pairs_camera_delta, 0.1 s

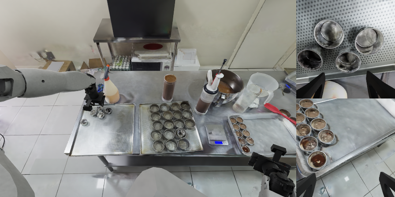R 558 289 697, 47 -9 88, 86 29 -43, 89. L -321 40 942, 1 63 78, -99 -12 12, 57. Base. Head 31 51. Camera 825, 0 -63 -78

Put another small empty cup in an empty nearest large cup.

R: position x=+0 y=+0 z=+0 rotation rx=+0.1 ry=+0.0 rz=+0.0 | L: position x=-5 y=+4 z=+9 rotation rx=+0.5 ry=-0.1 rz=-0.2 grip=+2 | base forward=+0 left=+0 turn_left=+0.0 | head pan=+0.0 tilt=-0.1
